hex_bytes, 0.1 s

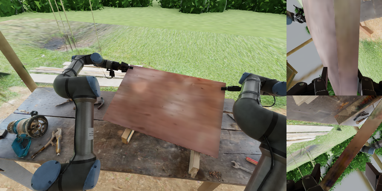R 545 564 728, -86 31 42, -52 -48 -71, 72. L -98 575 1010, 98 19 -8, -13 85 51, 42. Camera 844, 0 65 76, 100 0 0

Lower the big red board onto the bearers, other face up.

8287C78127F77FC81D2DF80A84C8217FC7FF7DF87E
